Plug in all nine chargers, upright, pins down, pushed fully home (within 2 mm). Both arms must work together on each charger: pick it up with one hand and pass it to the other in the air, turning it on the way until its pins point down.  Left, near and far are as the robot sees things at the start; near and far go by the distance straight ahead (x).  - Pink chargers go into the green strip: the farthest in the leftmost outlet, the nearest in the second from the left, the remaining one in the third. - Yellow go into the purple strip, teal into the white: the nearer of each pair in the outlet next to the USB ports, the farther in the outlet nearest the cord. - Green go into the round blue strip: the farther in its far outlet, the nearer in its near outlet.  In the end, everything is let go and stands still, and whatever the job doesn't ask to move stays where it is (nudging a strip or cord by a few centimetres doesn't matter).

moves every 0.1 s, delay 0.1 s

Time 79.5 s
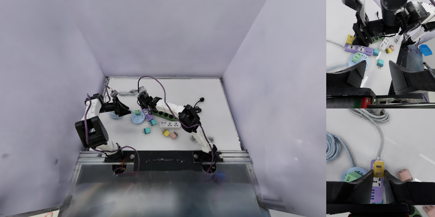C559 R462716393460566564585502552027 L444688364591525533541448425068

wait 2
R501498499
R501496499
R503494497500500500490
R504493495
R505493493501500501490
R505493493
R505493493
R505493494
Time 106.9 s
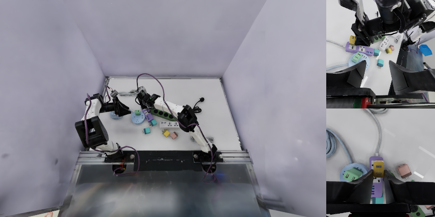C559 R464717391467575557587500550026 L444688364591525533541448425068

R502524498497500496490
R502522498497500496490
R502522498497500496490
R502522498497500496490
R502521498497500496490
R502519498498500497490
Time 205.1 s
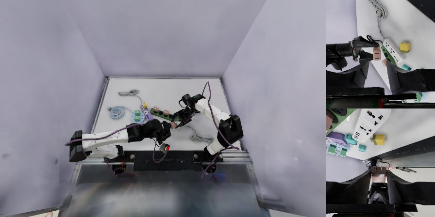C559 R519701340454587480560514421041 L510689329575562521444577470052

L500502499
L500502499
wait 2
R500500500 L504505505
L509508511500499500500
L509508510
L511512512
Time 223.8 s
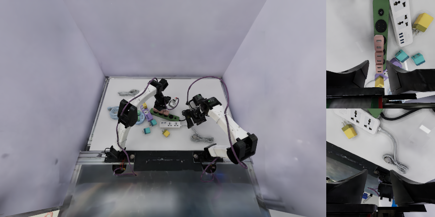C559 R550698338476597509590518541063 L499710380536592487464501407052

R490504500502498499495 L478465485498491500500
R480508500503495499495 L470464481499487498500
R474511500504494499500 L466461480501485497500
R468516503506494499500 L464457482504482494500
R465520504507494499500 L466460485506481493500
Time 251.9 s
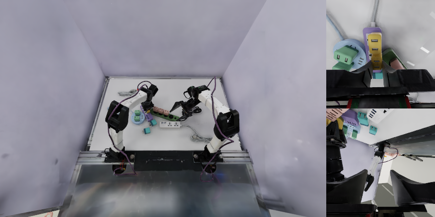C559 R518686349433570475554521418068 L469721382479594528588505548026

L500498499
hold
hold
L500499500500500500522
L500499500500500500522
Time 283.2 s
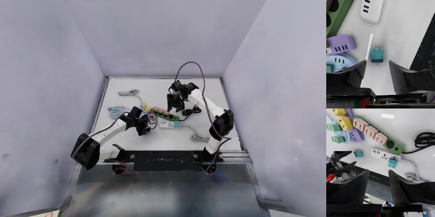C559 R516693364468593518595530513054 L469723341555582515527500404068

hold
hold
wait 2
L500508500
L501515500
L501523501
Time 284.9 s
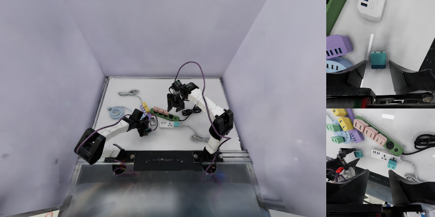C559 R516693364468593518594530515054 L470732342555582516527500404068

L498504498500500501460
L499501500501500500460
L500500501501500500461
L500500500501500500460
L499500500500500501460
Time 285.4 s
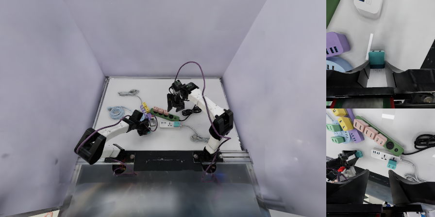C559 R516693364468593518594530515054 L470733342555582515527500404041

R497500500500498505500 L499492500
R494500499501496510500 L499483499
R490500499501494515500 L499468499
R488496499502492519500 L500454500
R486487500505491520500 L502449503
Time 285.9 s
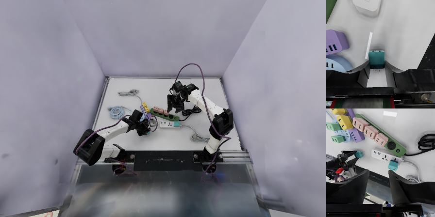C559 R515697364461591513592537514054 L469728341554583515527500404041

R485482500507490521500 L503448503502499498490
R485482500507490520500 L502451500501499498490
R485484499507490520500 L503449499501498498490
R488486499506491516500 L503458500502498498490
R487486499506490519500 L511461506506496494490
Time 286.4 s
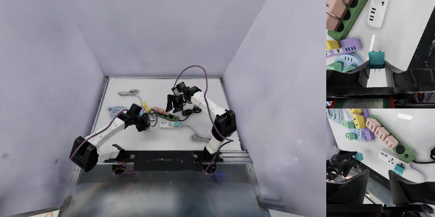C559 R512697364444582512582553521054 L471711344556580520528504404041

R485484499506489522500 L516464511510493491490
R487485498506490520500 L516468513510493491490
R485483498507490522500 L523467522516491487490
R483481498508488524500 L526470528519490485490
R486481498508490521500 L523476525517491487490
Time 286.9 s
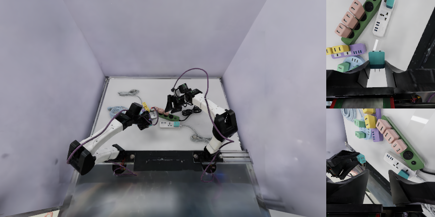C559 R508697364429570507569568526054 L477705347561573531535511407041

R486480499508490522500 L522480524516491487490
R486480498508490521500 L520480525515491487490
R487481497507490521500 L520480525516491486490
R490481497506492517500 L517480521513493488490
R490482498506492516500 L515479520512493489490
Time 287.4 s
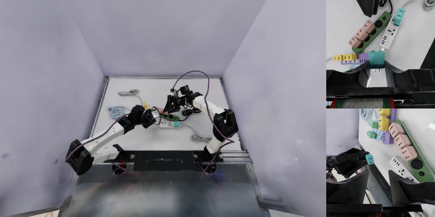C559 R504696364416554504552578533054 L483704352565562545543519412041

R491484497505493515500 L513478518511494490490
R492487496504493515500 L513481516511495491490
R493489496503494514500 L511485515510495492490
R493489497503494513500 L510486514509496492490
R492489498503493515500 L508487512507496493490
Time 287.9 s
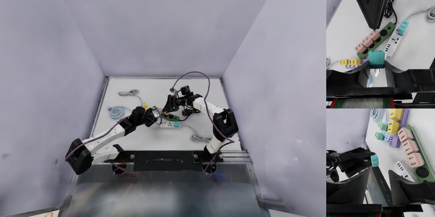C559 R502694364410543501540583538054 L486701355567553553548524416041

R491490498502492516500 L506488510505497495490
R493493497501493513500 L506489508504498496490
R495494497501495510500 L505490506503499497490
R497493497502496507500 L504491506503499497490
R499493497502497505500 L504491506503499497490
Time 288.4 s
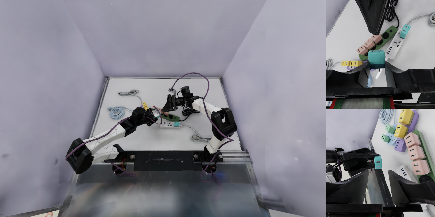C559 R500693364406533498529586541054 L487701356567550555550525417041

R500494497501497504500 L504491505502499497490
R500496496500497503500 L503493504
R500497496500498502500 L502494502
R500499497 L501494502
L501495502
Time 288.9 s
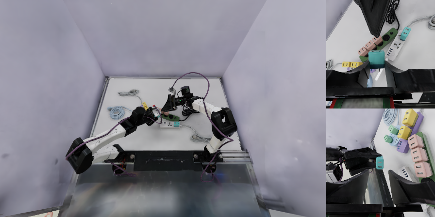C559 R500692364405530496526587542054 L488700357567548556551524418041

L501495501
L501495501
L501495501
L501496501
L500497501
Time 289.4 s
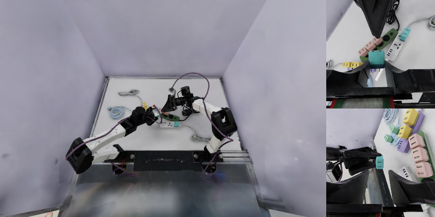C559 R500692364405530495525587542054 L488699357568547556551525418041

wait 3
R495502497500499500500
R489505494500498501500
R484508491
R481510491
R484508493
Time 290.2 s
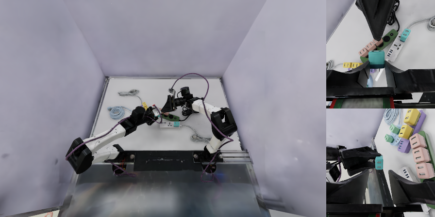C559 R497693361404529494524588542054 L488699357568547556551525418041

R485509497
R487510500
R486512499
R488512499
R488512499
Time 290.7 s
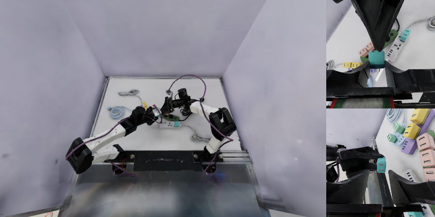C559 R494694360404528493522588543054 L488699357568547556551525418041

R489512500
R488512499
R487513498
R489511499
R492510501
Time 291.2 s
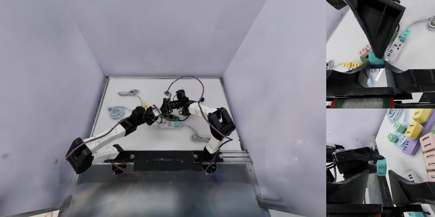C559 R491695358404528493522588543054 L488699357568547556551525418041

R494509503
R495509503
R496509502
R496509502
R496508501
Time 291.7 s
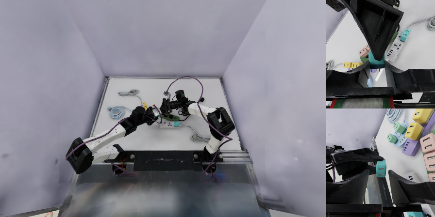C559 R490696359404528494523587543054 L488699357568547556551525418041

R497505500
R499502500
hold
hold
hold
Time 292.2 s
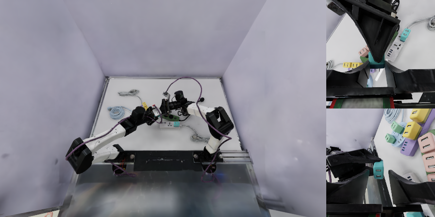C559 R490697359405529494524587542054 L488699357568547556551525418041

R500499500500499500460
R500499500500499500460
R500499500500499500460
R500499500500499500475
R500499500500499500475
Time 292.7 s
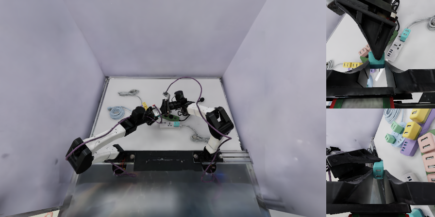C559 R490698359405529494524587542026 L488699357568547556551525418041

R500499500500499500475
hold
hold
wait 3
L501500500500500500524
L501500500500500500524
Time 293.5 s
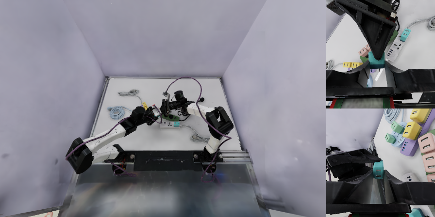C559 R490698359405530494524587543026 L488699357567547556552524418041

L500500500500500500523
R499497500
R499496500
R499496501
R499496501
R500497501 L494499496
R500497501 L489496493
R503498501504499499490 L481492487
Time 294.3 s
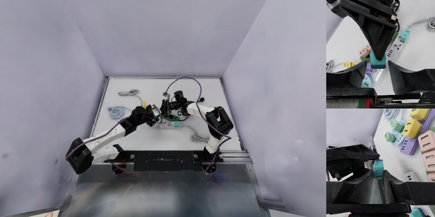C559 R490698358405530493525588541026 L487697357568546557552525418064

R505499501507497497490 L475492482
R509499499511494493490 L465502486497500503500
R512500496514491490490 L459512490495501504500
R516504492516488486490 L459525498494502505500
R519507488517487484490 L463535500493504506500
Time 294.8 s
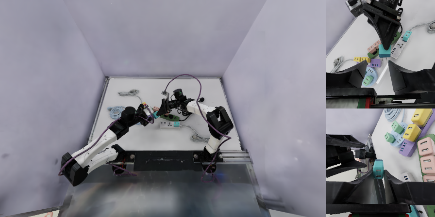C559 R491696359407536490524580555026 L474688357566540564558527423064

R521510487517487482490 L472540499492507506500
R524513487517487481490 L478537499493508504500
R525513486518487480490 L489530495494508503500
R525512486518487480490 L498526492494508502500
R526512486518487480490 L504523490494507501500
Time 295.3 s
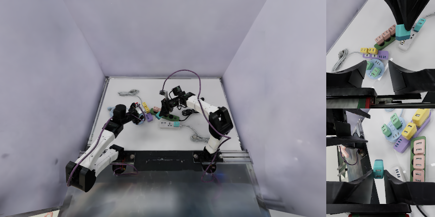C559 R496697357416553486526561575026 L464693360565543563556528422064

R526510487518487480490 L504522491493506501500
R527508488519487480490 L503522491493505501500
R528505489520486481490 L502522492493504502500
R528503490520486481490 L501519493494503501500
R529502491520486481490 L500512496496501501500
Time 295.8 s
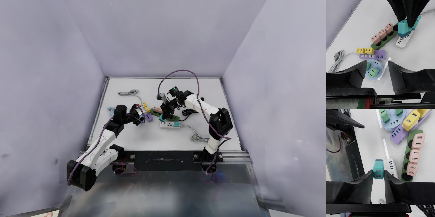C559 R501700354431571486521538590026 L466697358568546558552526419064

R529501492521487481490 L499506498
R529502492521487481490 L499502499
R529501493520488482490
R529501494519488482490
R528503495516490483490
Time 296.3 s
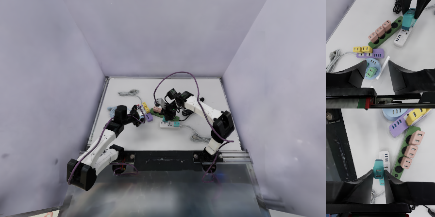C559 R506700352445583494508512599026 L466699357568547556551524418064

R527504495514492484490
R524509495511494486490
R522513495508496488490
R521520495504498490490
R517525496502500492490
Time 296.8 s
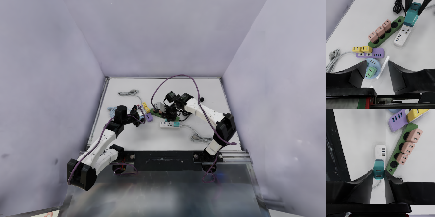C559 R509701351454589500500500600026 L466699357568547556551524418064

R514525498502501495490
R511523499502501496490
R509520500503501497490
R508513501503501497490
R509512500503501497490
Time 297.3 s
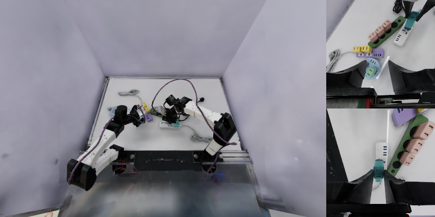C559 R510709351455590500500500600026 L466699357568547556551524418064

R509512499502501496490
R510514498501501496490
R511515498501501496490
R511516498501501496490
R511515497501501495490
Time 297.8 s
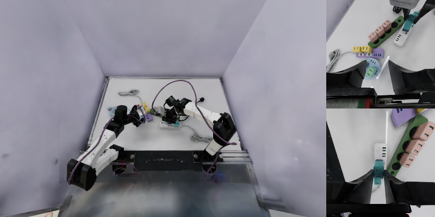C559 R510711351455589501500498600026 L465699357568547556551524418064

R510511497501501495490
R510509498501501495490
R511509497500501495490
R511509496500501495490
R511509496500501495490
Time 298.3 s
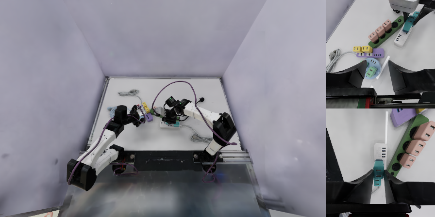C559 R510712352455589502500498600026 L465699357568547557552525418064

R510508497500501496490
R507504498
R504500499
R502498500
R501497500
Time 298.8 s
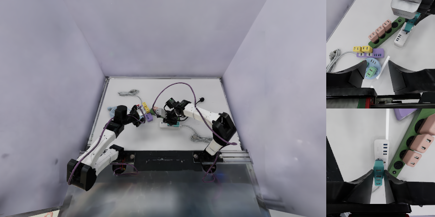C559 R513715351459591502501498600026 L465699357568547557552525418064

R501497499
R501498499
hold
hold
hold
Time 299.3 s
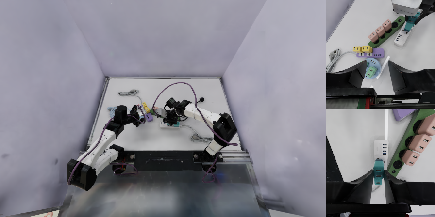C559 R513714351458591503500497600026 L465699357568547557552525418064

hold
hold
R500501498
R500500498
R500500498
hold
hold
hold
R499500499
R498500499
R498500499
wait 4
R500502500
R500505500499500499490
R500508499498500498490
R500509499498500498490
R500512499497500497490
R501514499497500497490
R501516499496500496490
R501517499496500496490
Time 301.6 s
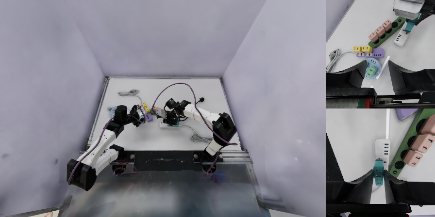C559 R513715350459591501500499600026 L465699357568547557552525418064

R501517499496500496490
R501516499496500496490
R501516499496500496490
R502516499496500496490
R502516499496500496490
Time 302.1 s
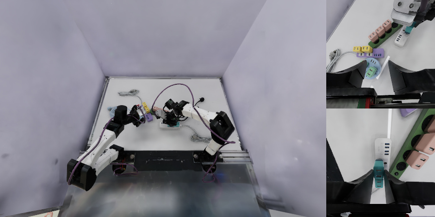C559 R513719350462592499500501600026 L465699357568547557552525418064

R502516499496500496490
R502516498496500496490
R500500500500500500490
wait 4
R501505499
R502509499499500499490
R502513498
R503514498
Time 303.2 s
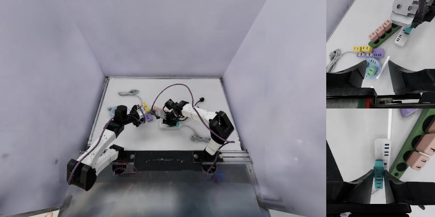C559 R513719350461592499500501600026 L465699357568547557552525418064

R504517496497500497490
R506521495496500495490
R506522495495500495490
R508525493495500494490
R510528492494500493490
R510529491493500493490
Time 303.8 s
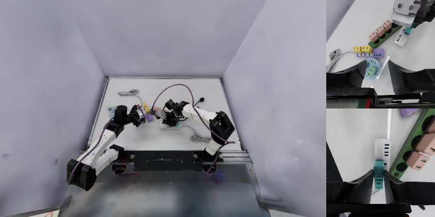C559 R513719350460592500500500600026 L465699357568547557552525418064

R512531489492500491490
R514532488492500491490
R500500500500500500490
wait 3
R500501500500500500527 L488500506500495500500
R500501500500500500527 L476500511500490500500
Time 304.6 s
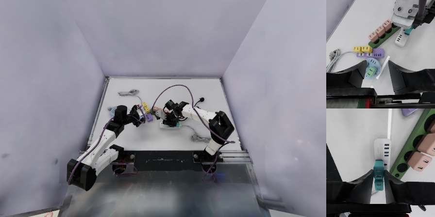C559 R513720350461592499500501600027 L465699357567547557552525418064

R500494500500500500525 L466500516500486500500
R501486500 L462501516499484500500
R501475499 L467502513499487500500
R499464501 L471502511499488500500
R498451504 L483502506499493500500
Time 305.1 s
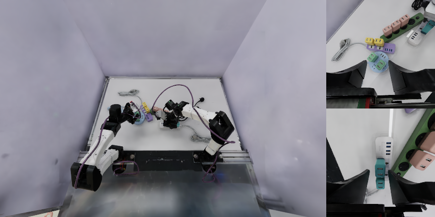C559 R514717349463593498500502600052 L451698364554547570568525431064

R500445504501501502500 L492502503499497500500
R504450502 L498502501
R514456505499505500534 L499502501
R524461508499508499534 L499502500
R529463513499510499524 L499502500
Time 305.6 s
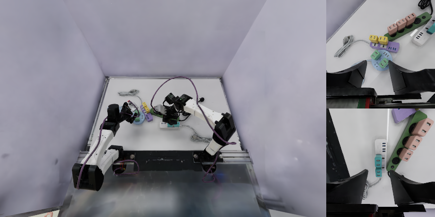C559 R514702351461592500501501600085 L450698365553547571569525432064

R535466520500513500500 L499502501
R538471522500515500500 L499502501
R540477523500515500500
R540481525500516500500
R540483526501516501500
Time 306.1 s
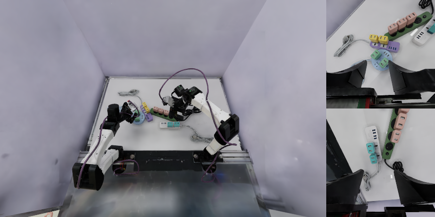C559 R527694359463593506520502598086 L449699365552547571569524432064

R538484526501516501500
R538485526502515501500
R533485524502514501500
R529487522502512501500
R524489519501510501500
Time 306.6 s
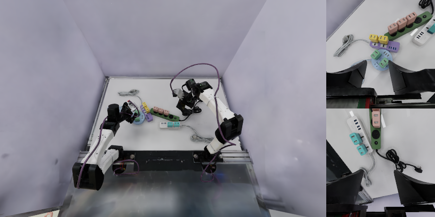C559 R541691368464592513539502592086 L449699365552548571569524432064

R520491517501508501500
R517494514500507501500
R514497513500506500500
R512498512499505500500
R511498512499505500500
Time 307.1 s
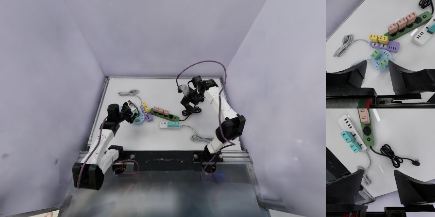C559 R547689371465592517546501589086 L449699365552548571569524432064

R511497512500505500500
R511497511500505500500
R510497510500504500500
R508497509500503500500
R506498508
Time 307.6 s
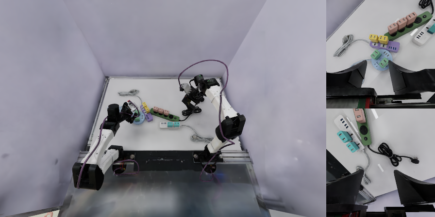C559 R550688373466592519549501587086 L449699365552548571569524432064

R505499507
R504499507
R504498507
R504498507
R504499506
R502500503
